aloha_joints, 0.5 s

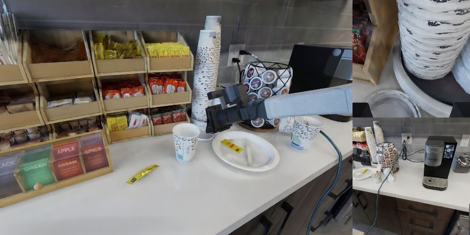R joints 12 152 126 -7 7 4, 666 128 21, 84 6 -55, 7 -100 0, 30. Camera 180 538 400, 79 -40 -46, -44 -90 2
[0.217, 2.657, 2.191, -0.121, 0.124, 0.073, 0.40]

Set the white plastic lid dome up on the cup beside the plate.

[0.208, 2.659, 2.166, -0.088, 0.135, 0.091, 0.42]
